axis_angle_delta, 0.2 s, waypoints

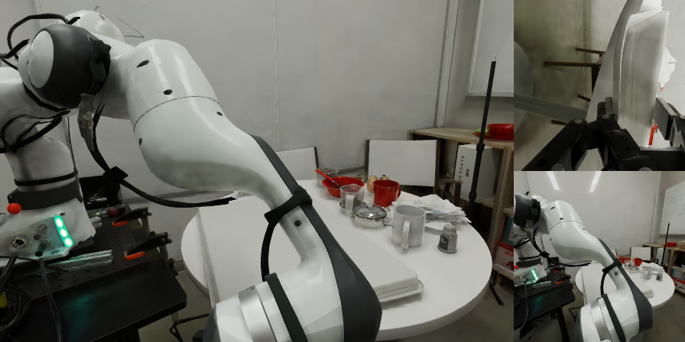R 296 -392 31, 37 85 -36, 10 35 93, 42. Camera 63 -800 459, 50 82 -28, 84 -53 -5

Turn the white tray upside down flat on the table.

position: -0.8 -0.3 -1.0; rotation: -0.09 -0.82 0.57 0.7; gripper: 0.0
